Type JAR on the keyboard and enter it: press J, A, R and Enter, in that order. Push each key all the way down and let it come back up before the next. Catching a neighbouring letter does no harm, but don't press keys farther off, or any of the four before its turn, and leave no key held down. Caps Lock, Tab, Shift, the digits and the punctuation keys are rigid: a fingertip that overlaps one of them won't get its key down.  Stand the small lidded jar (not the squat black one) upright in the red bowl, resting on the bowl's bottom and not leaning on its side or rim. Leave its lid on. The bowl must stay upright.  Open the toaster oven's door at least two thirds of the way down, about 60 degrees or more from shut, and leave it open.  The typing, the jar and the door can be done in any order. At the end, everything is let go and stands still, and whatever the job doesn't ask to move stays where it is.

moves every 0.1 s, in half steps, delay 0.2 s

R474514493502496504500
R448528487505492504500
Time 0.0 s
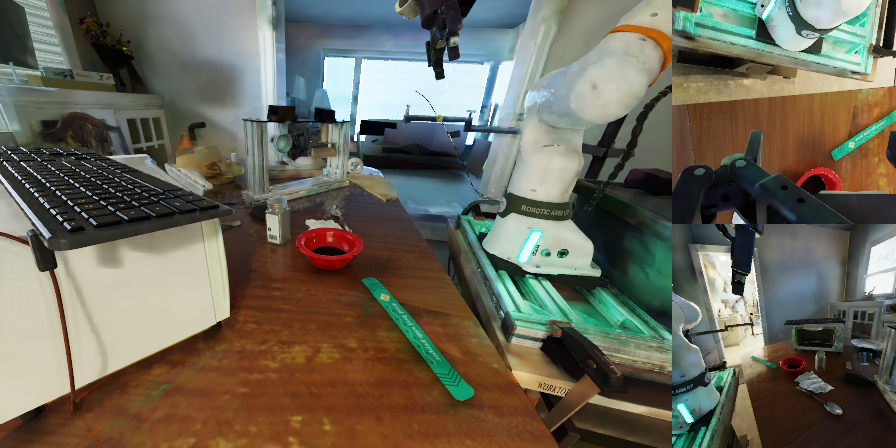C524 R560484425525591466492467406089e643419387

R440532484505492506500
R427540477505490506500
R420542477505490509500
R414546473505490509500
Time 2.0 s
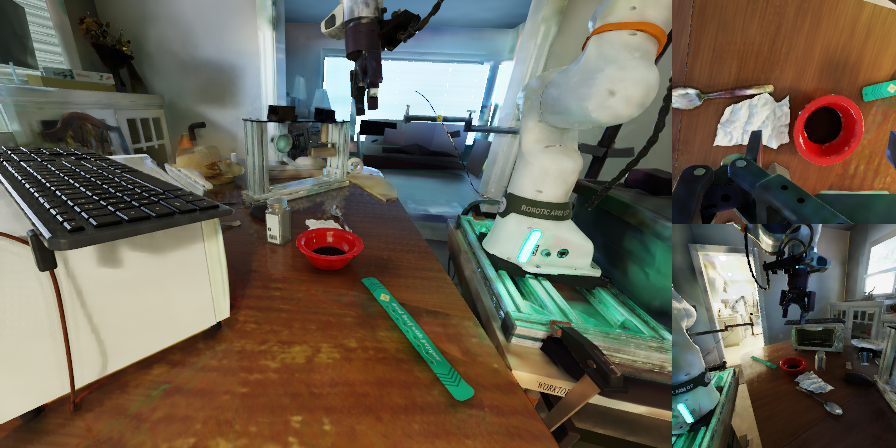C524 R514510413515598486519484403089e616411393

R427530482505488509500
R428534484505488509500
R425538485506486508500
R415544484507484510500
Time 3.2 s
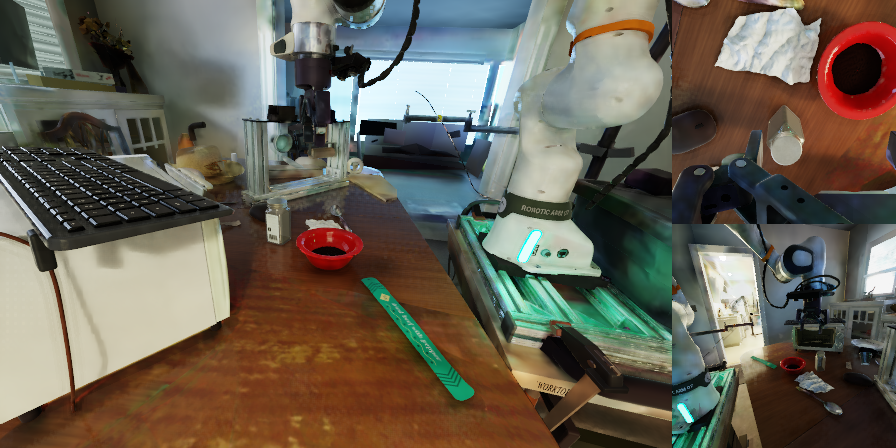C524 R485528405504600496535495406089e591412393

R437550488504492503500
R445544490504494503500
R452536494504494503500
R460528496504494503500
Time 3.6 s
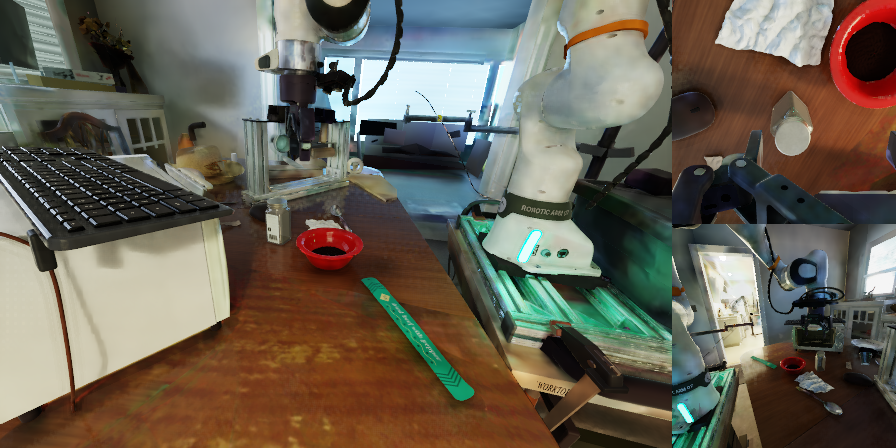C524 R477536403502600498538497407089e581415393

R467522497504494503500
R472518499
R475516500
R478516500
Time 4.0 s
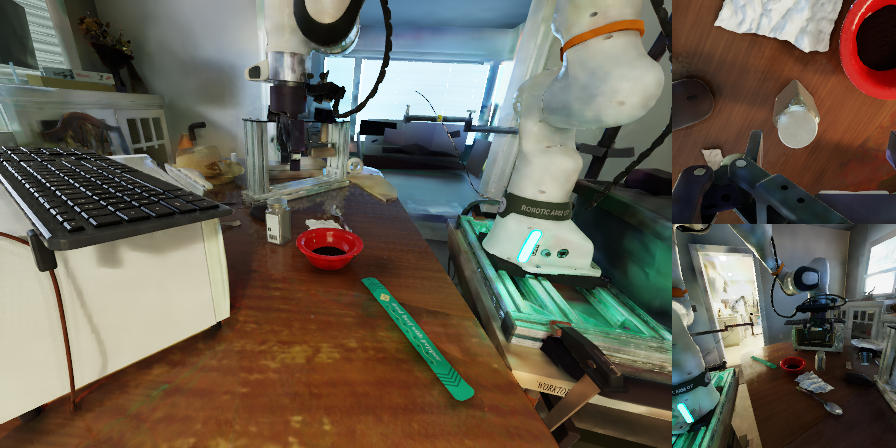C524 R473540402501600498539498408089e576417393

R478516500504494503500
R478514500504494503500
R482510500
R487506500
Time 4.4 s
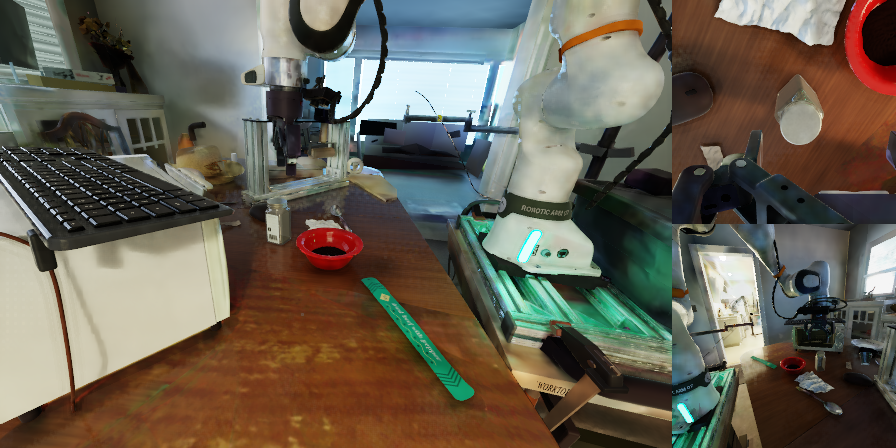C524 R471543402501600499540499408089e574418392

R489502501
R490500503
R490500503
R491500505
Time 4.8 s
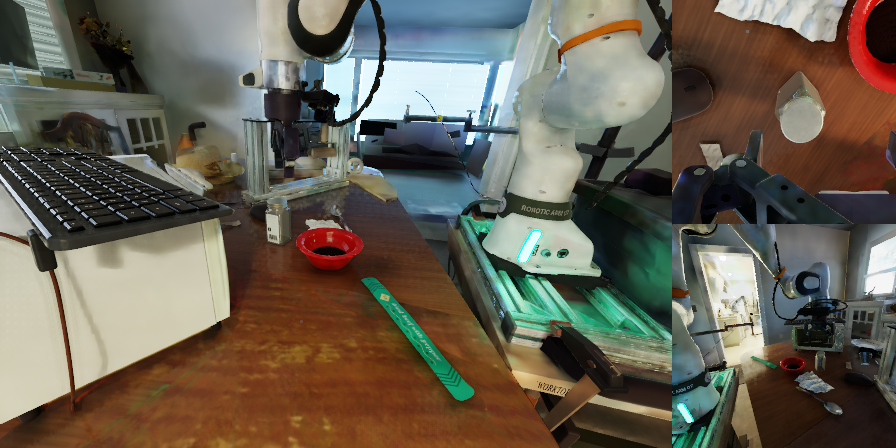C524 R470543401500600499540499408089e573418392

R493502504
R496502502
hold
hold
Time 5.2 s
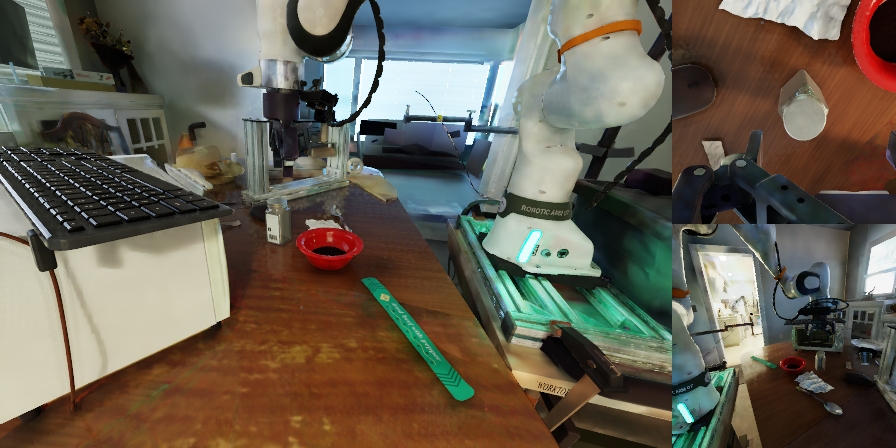C524 R469543402500600500541500409089e572419392

hold
hold
R498504501500490500488
R498510501500478500488
R496516500500464500491
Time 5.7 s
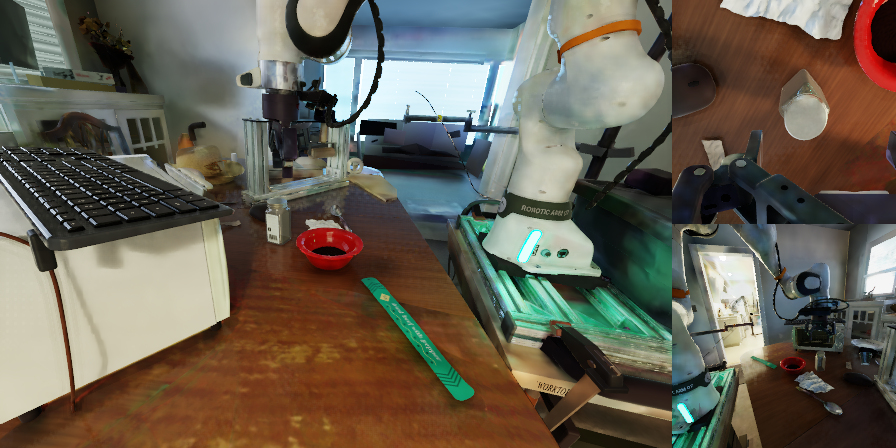C524 R469543402500600500543500410086e572419392

R494522501499456498500
R495524503499452498500
R493524504500450500500
R491524505498450501500
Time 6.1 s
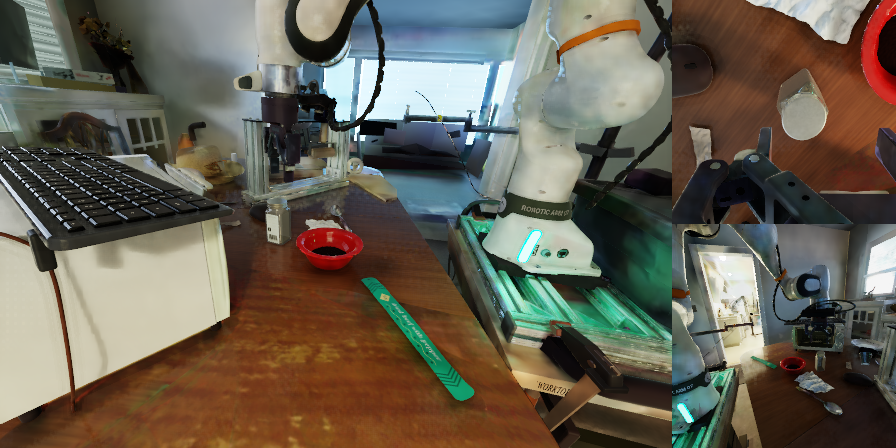C524 R469545401500600500558500418077e571419392

R493526504498450501500
R493526504500450500500
R493528504500450500500
R493532504500454500500
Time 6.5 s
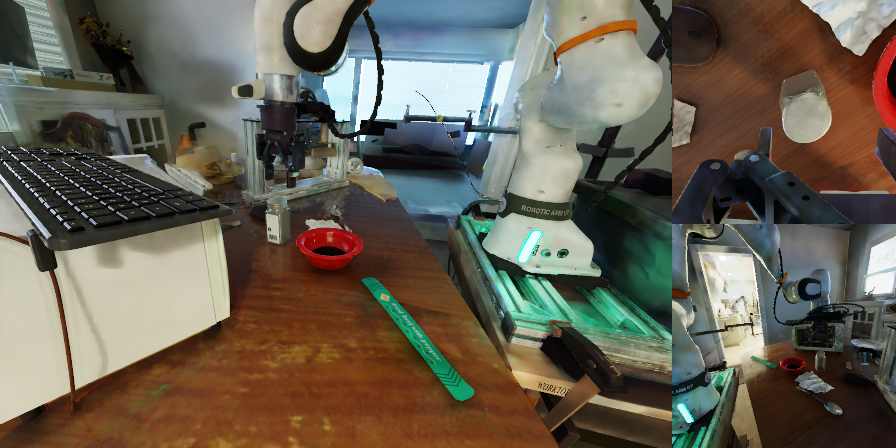C524 R468550402500600500579500439077e568421393

R493536504500460500500
R495550503499474498500
R496556502497486499500
R496556502498494501500
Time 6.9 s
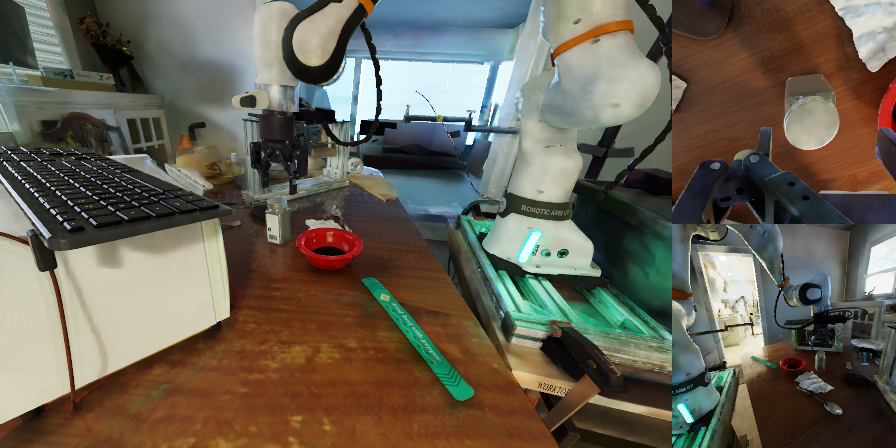C524 R467554402500600501589500455077e565423394

R497542504
R499534503
R499528503
R499524503
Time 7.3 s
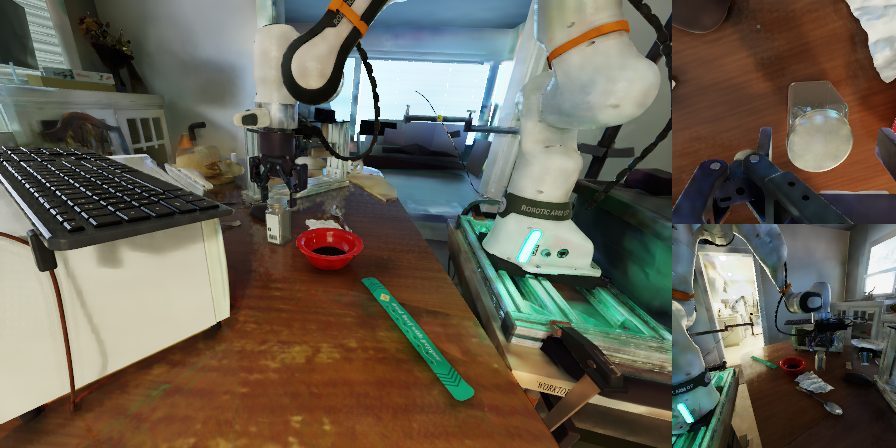C524 R467562402500600500591500460077e561425394

R501522502
R501520502
R501520502
R501520502
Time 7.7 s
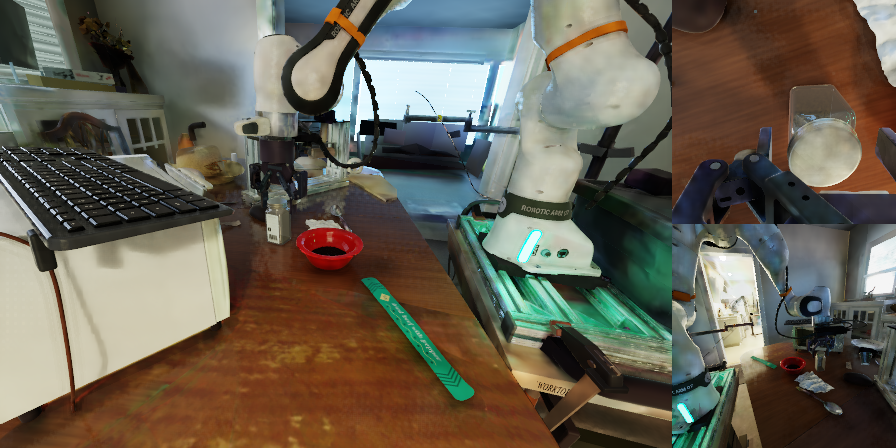C524 R467566402500600500592500460077e559427394

R501516502
R501510502
R499506503
hold
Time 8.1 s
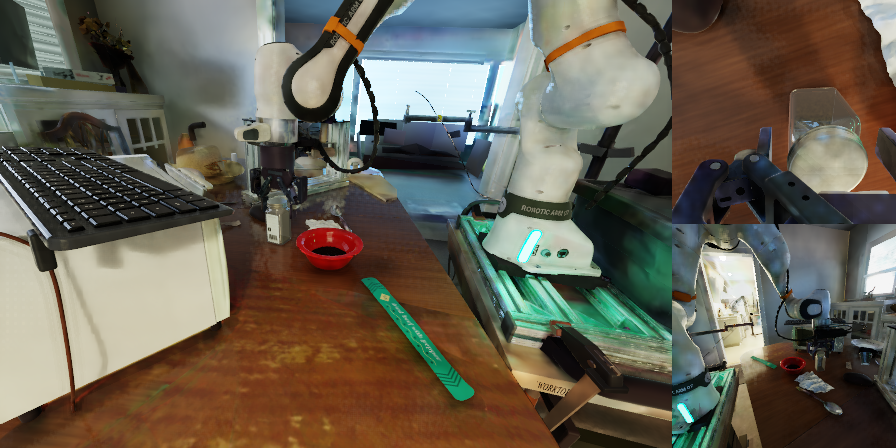C524 R467568402500600500592500460077e557428394

hold
hold
hold
hold
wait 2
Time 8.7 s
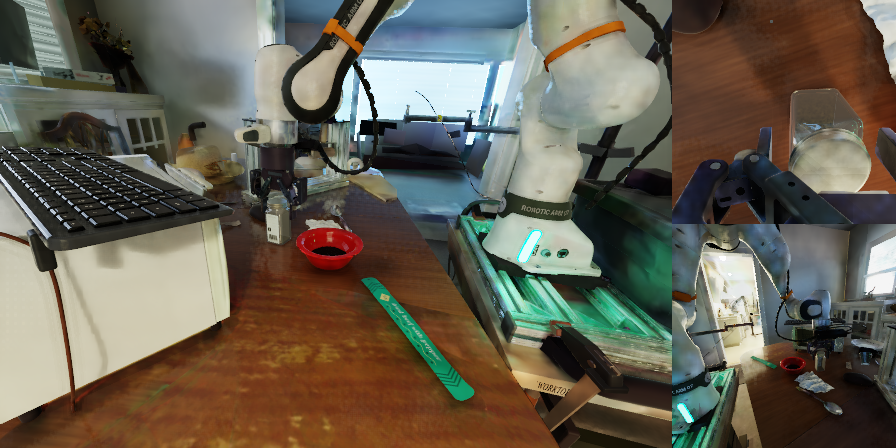C524 R467569402500600500591500460077e557428395

hold
hold
R501500497500500500460
R501500497500500500460
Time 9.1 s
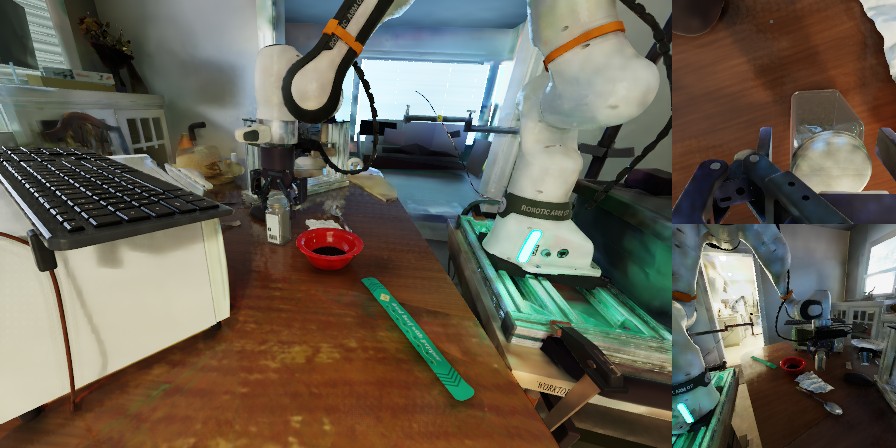C524 R466569402500600500591500459077e557428395

R502500499500500500460
R502498499500500500467
R502498499500500500476
R502500499499500498484
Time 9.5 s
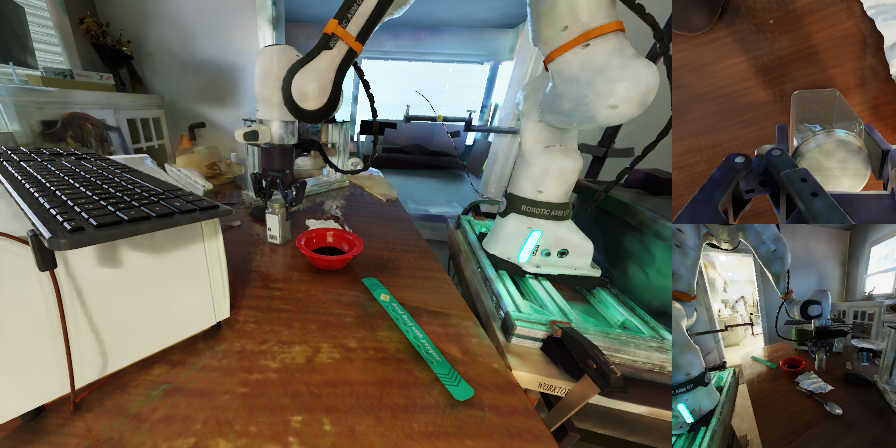C524 R466569402500600500591500460052e557428395

R502500499499500498484
R502500499499500498484
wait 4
R502466499
R502432499
R509394495
R516362492
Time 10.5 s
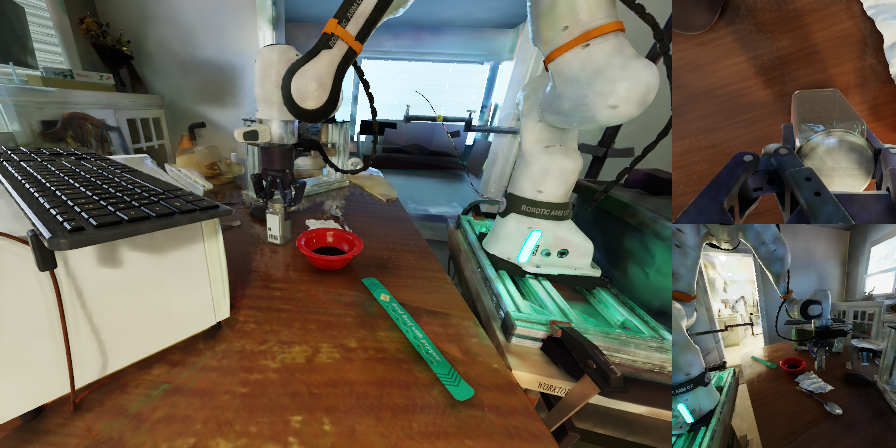C524 R466568402500600500592500460048e558428395

R542368478501510502490
R566386467501520502490
R592426456501532502490
R608458448500540500490
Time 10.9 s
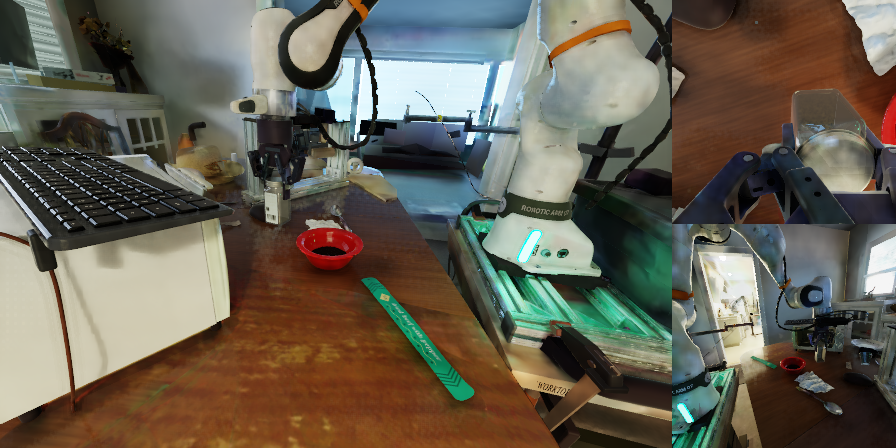C524 R467551401500600500591500458048e567422394

R604476452500538500490
R602484453501542502490
R597486453502546504490
R574486465503538505490
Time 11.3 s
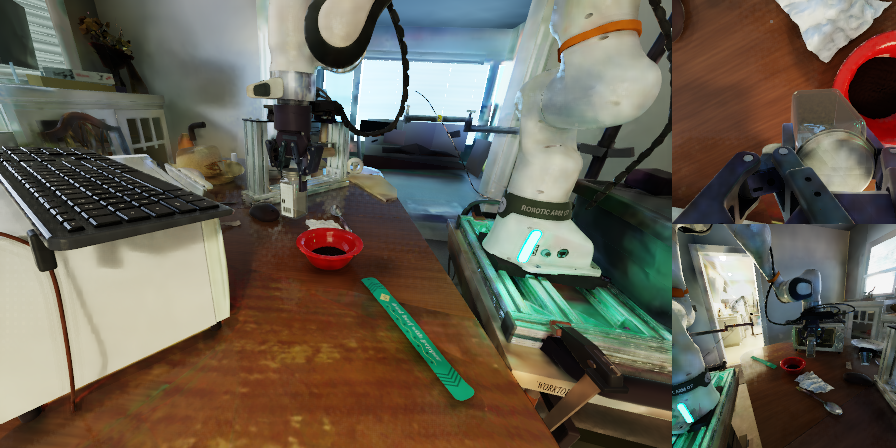C524 R478548394502600499583498445048e576417392

R572492465501530506490
R567496469502524508490
R563502469502522508490
R551498476502516508490
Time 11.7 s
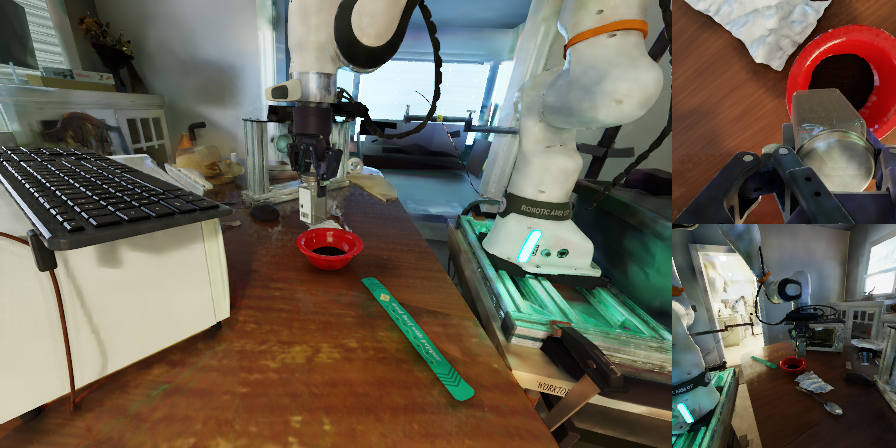C524 R489548389504600499573497432048e584414391

R542502480502512508490
R533502485502508508490
R528504485502506508490
R525504487501506506490
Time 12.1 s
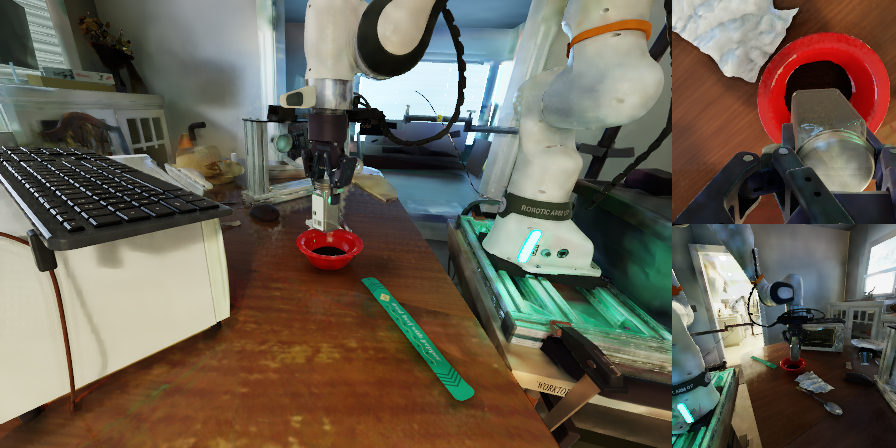C524 R496551385503600499569497428048e587413390

R520502487501506506490
R519500488501504506490
R517500489502504508490
R517500489502504508490
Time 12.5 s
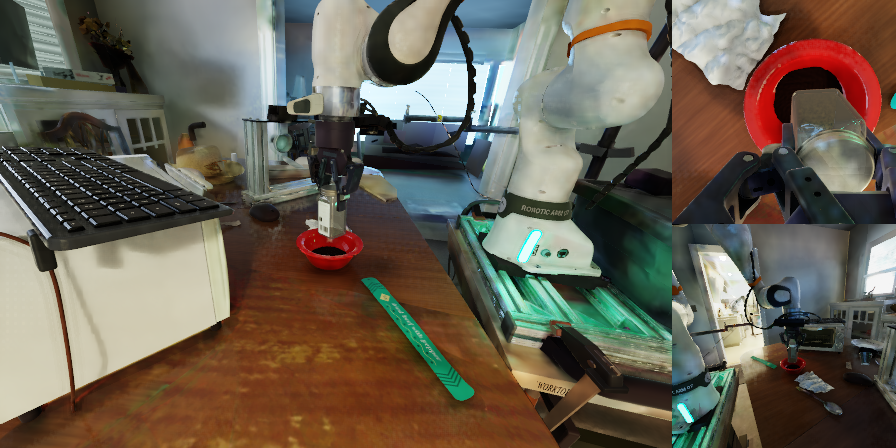C524 R499553384504600499569497428048e588413390

R515498490502506508490
R511494492501504506490
R506490495501504506490
R504488495501504506490
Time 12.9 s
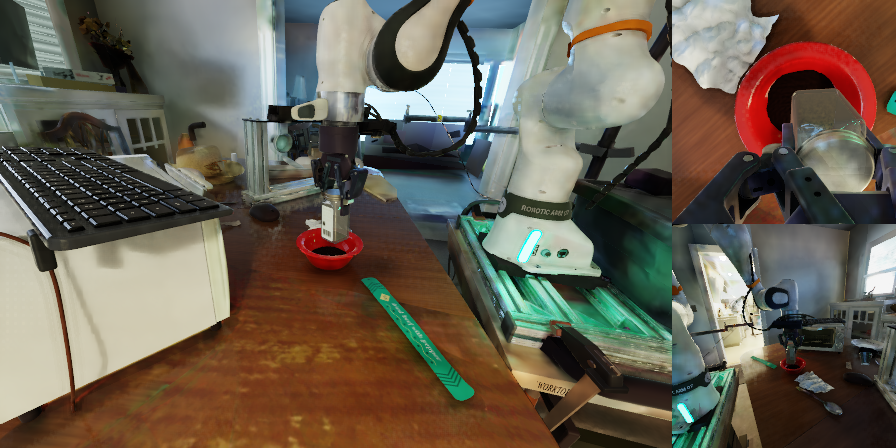C524 R501555383503600499569497427048e588413389

R503486496502504508490
R503486496502504508490
R505488497501504506490
R506490499
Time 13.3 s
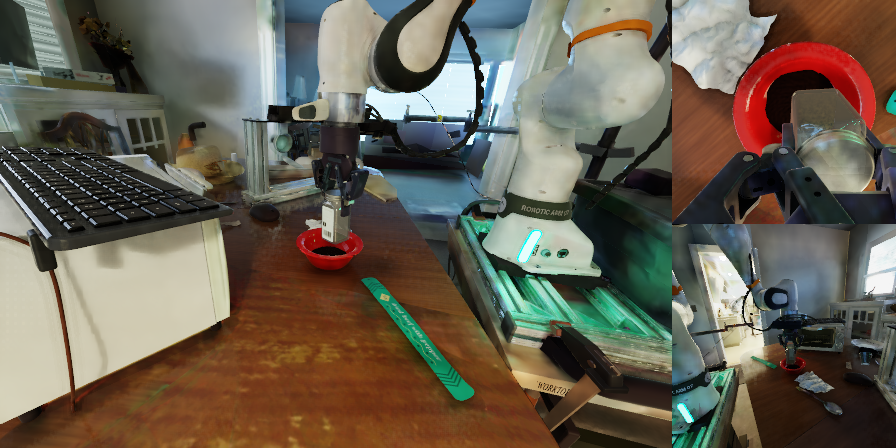C524 R501555382502600499568498427048e588413389

R504494503
hold
hold
R497502504
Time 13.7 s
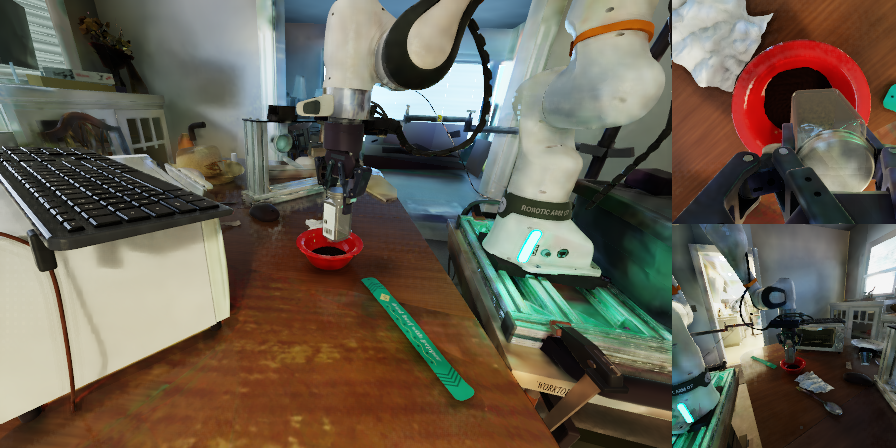C524 R502554382500600499567499426048e591412389

R496504502
R496504502
R496504502
R496504502
R496504502
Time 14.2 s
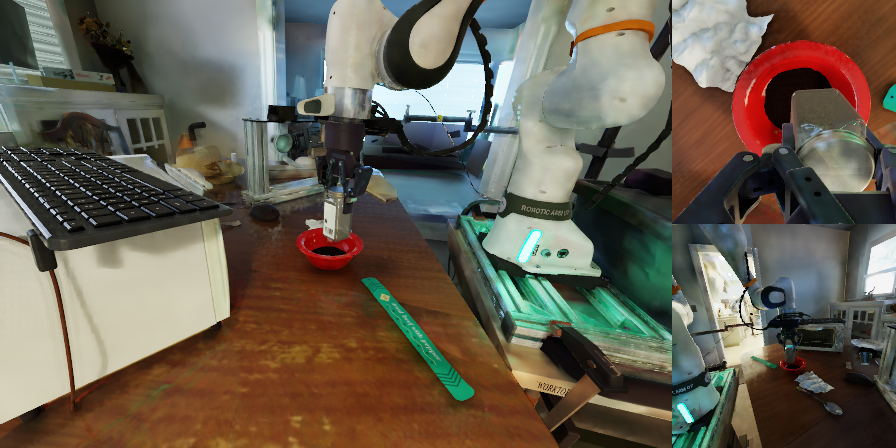C524 R502553382500600500567500426048e591412389

R496504502
R497504499
R497502499
R497502499
R496500500
R496498500
R496498500
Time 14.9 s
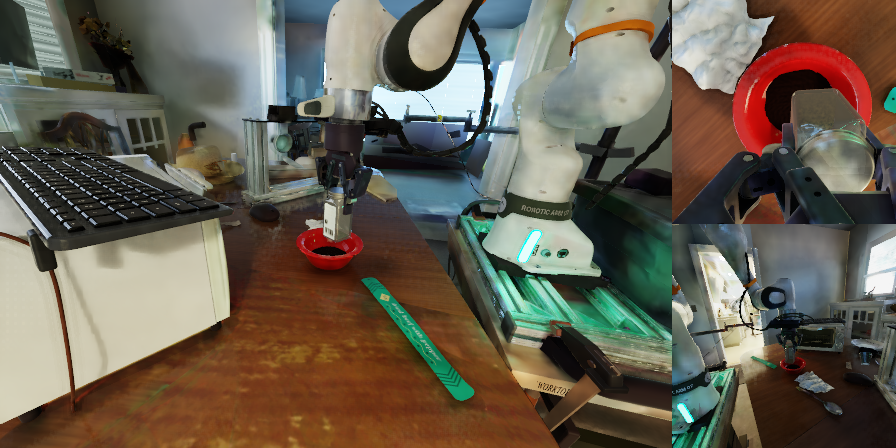C524 R502554382500600500567500426048e591412389

hold
hold
hold
hold
hold
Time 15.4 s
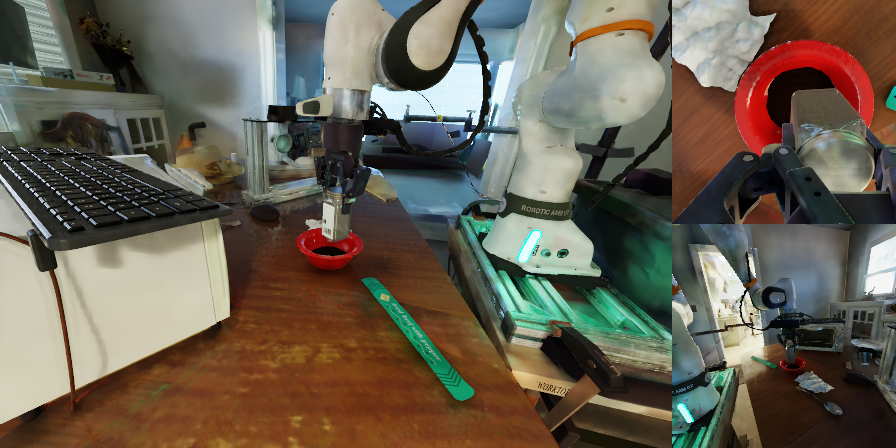C524 R501554382500600500567500426048e590412389

R490516498
R481530499
R477534499
R479540500
R487540500
R491536500
R496530500
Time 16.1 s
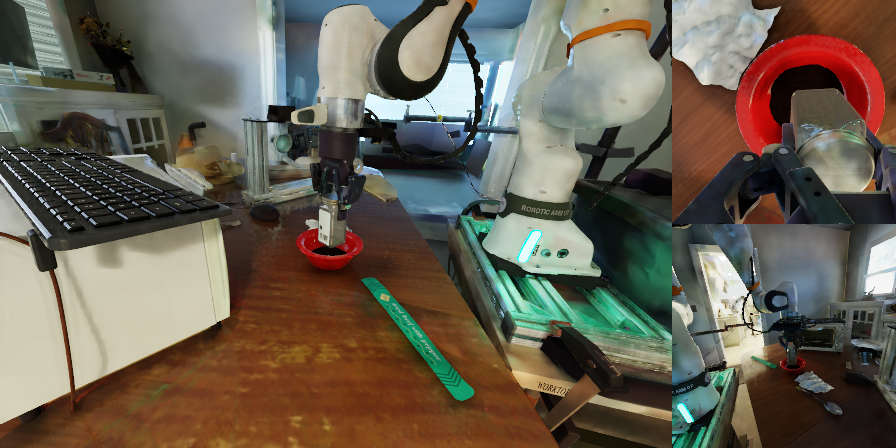C524 R499558382501600500568500426047e585414389

R496522500
R496520500
R496518500
R497520499
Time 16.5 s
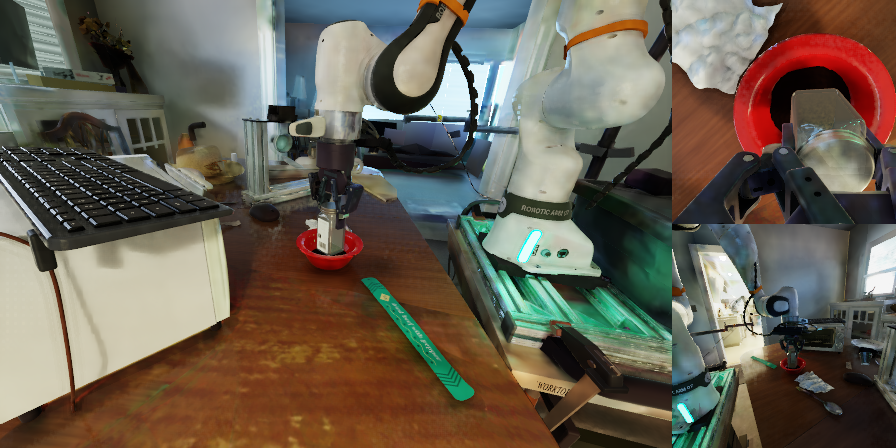C524 R499563382501600500568499426047e581415389

R497516499
R497510499
R497504499
hold
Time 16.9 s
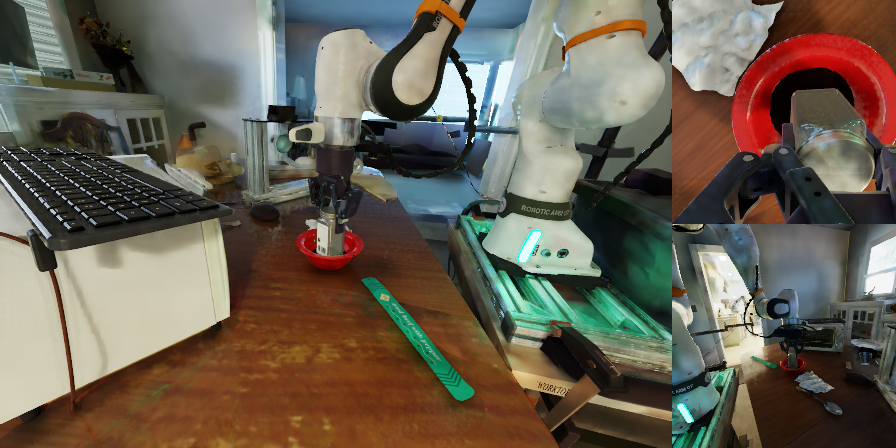C524 R499565382501600500568499427047e579416389

hold
hold
hold
hold
hold
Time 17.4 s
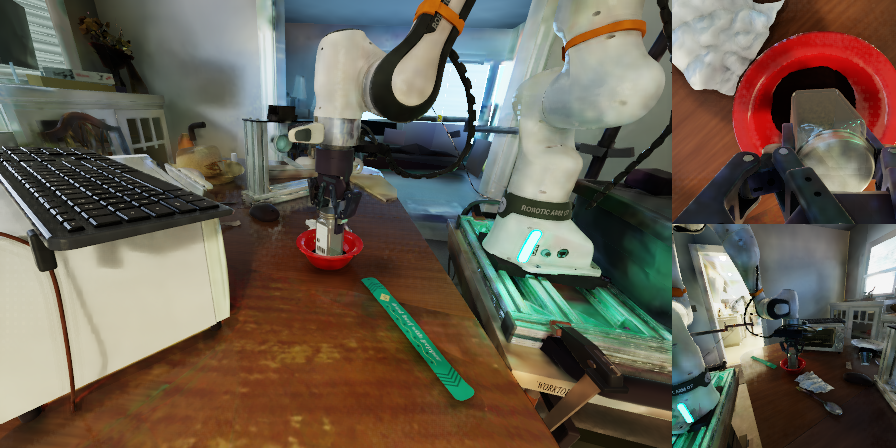C524 R498565382501600500568500426047e578416389

hold
hold
R502502499500500500520
R502502499500500500520
R503502501500500500520
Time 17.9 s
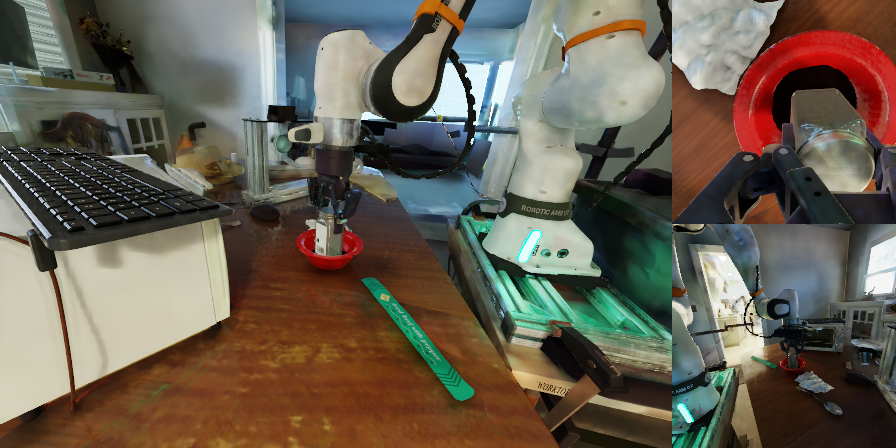C524 R498565382500600500567500426047e578416389

R504502500500500500511
hold
hold
hold
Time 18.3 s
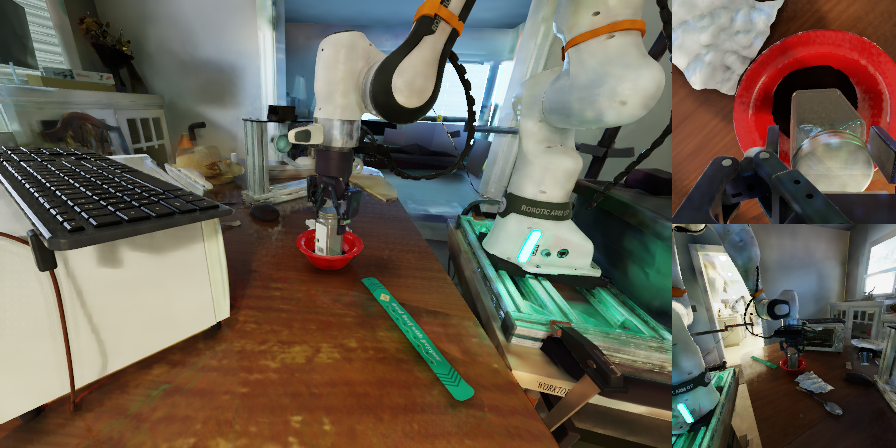C524 R498566382500600500567500426067e578416389

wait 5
R500460500
R500422500
R499382498
R502354495
R484348474496498500500
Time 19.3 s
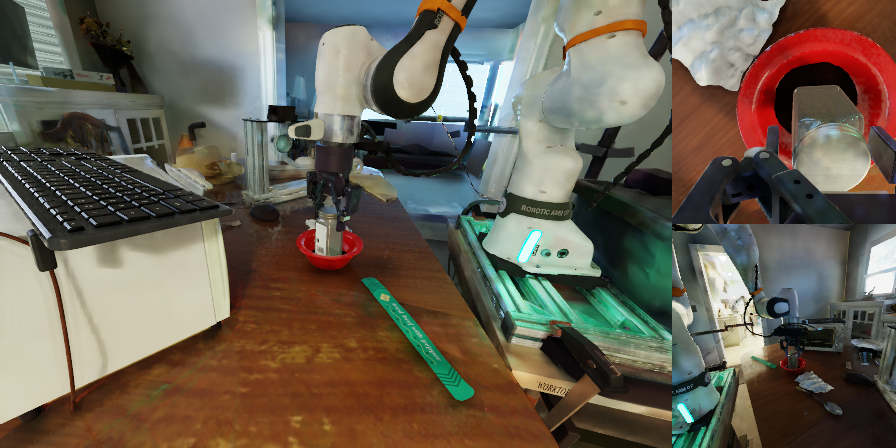C524 R498562382499600500567501426067e581415389

R467352454492496502500
R444372428485492506500
R428390411481490508500
R415404402479486507500
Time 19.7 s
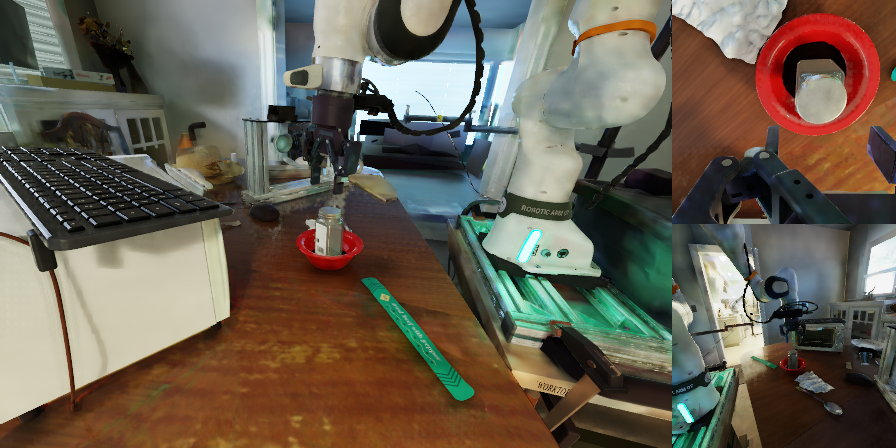C524 R494541380496600500567503426067e595412389

R409410401480486506500
R404412399480484506500
R401416398480484506500
R407432404480484504500
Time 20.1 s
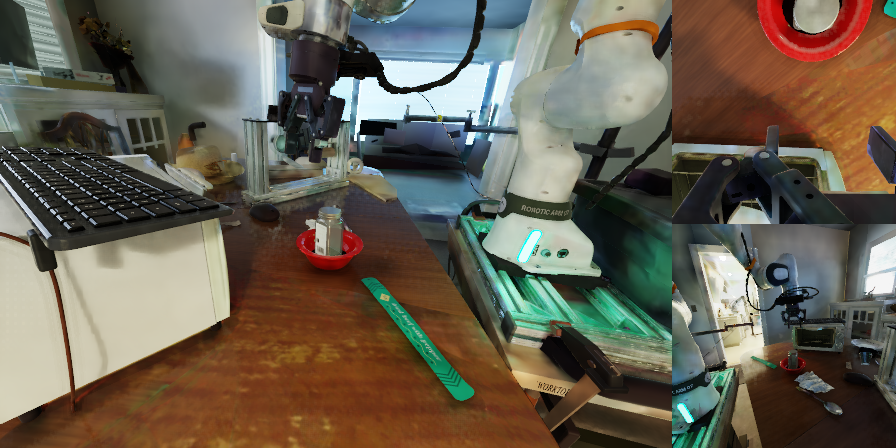C524 R480523366487599491570503429067e597411388

R414446414480486504500
R421458422481486503500
R442474440485488501500
R440480437488488499500
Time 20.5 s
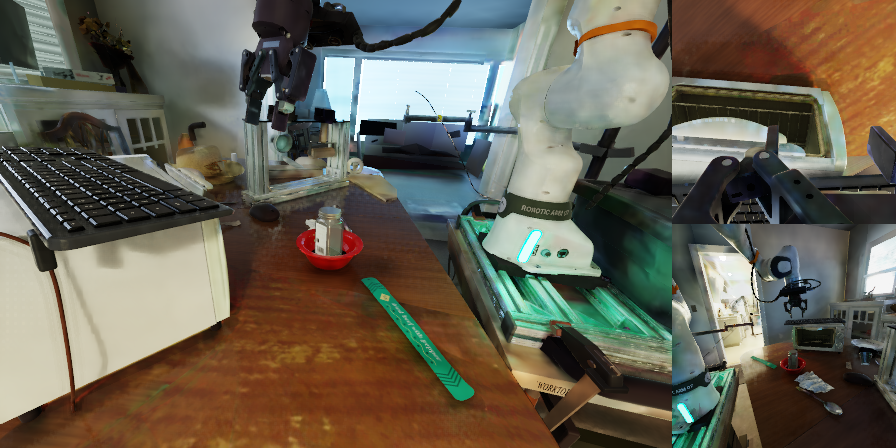C524 R468512354481597483573503432067e593412387

R437482431488488499500
R428480423488488499500
R438486433489490497500
R435494432489490497500
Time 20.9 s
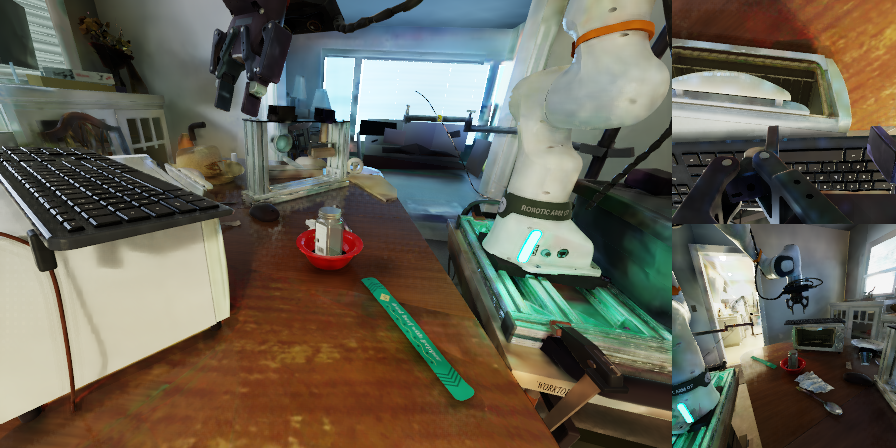C524 R462508348478596480575503434067e588413386

R431498428489492497500
R424500420489492497500
R437504431488494495500
R433506429488494495500
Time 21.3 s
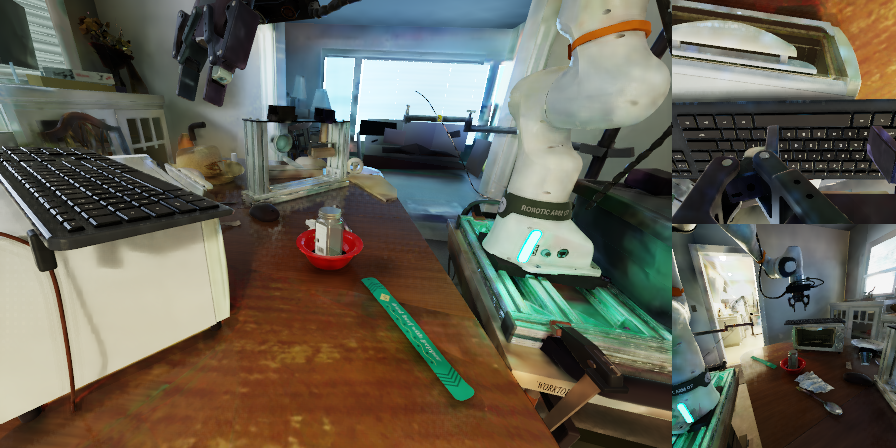C524 R453506340476594477577504436067e581415384

R432508430489494497500
R431506428489494497500
R437508431489494497500
R443510439489496497500
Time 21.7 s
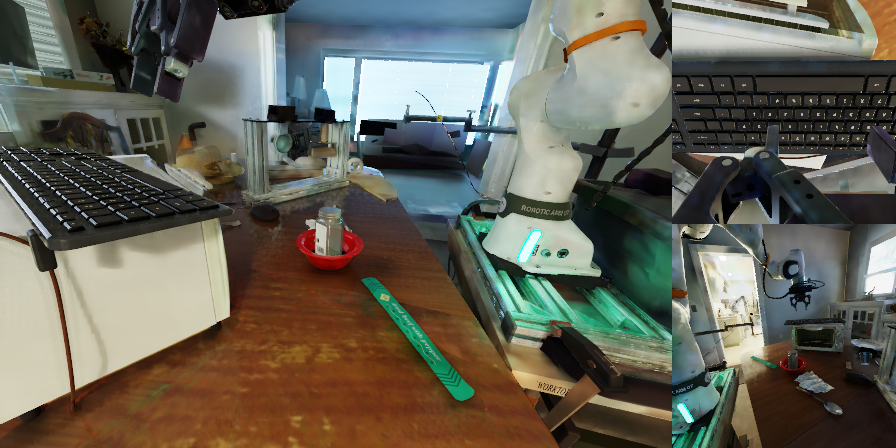C524 R443505331475593474578504438067e572419382

R451510449491496496500
R459510456491496496500
R466508461493496495500
R471508466493496495500
